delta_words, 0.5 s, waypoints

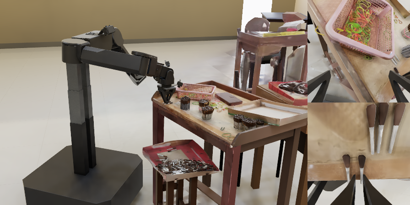R 71 678 1876, 0 100 0, 51 -1 -86, 12. L 85 630 2046, 72 63 -30, -5 -37 -93, 99. Camera 695, 0 34 94, 100 0 0

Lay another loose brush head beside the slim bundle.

R left 21 up 31 near 34 cw 2 close 1 L close 1
